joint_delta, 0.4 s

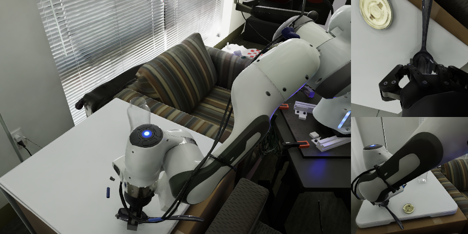R joints 42 74 -23 -60 25 138 23, 710 351 31, 17 -2 -99, 8 100 0, 53. Camera 594 775 760, 0 -77 -63, -100 0 0

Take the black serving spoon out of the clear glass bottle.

R486534506546500482505460
